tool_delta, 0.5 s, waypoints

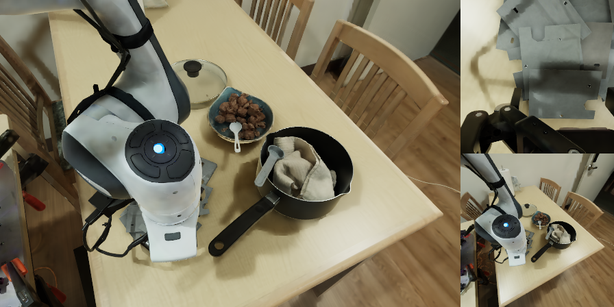R -90 564 242, -9 98 18, 58 -10 81, 87. Camera 586, 3 79 61, 100 -4 0

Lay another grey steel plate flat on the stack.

R491501510500499504501
